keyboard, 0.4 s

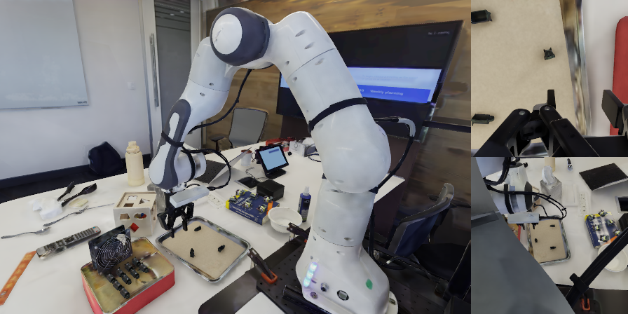R -176 555 689, 10 99 -12, -68 -2 -73, 52. Camera 664, 2 35 94, 100 -6 0

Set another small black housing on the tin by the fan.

> d17 f13 w56 k2 e1 l1 x1
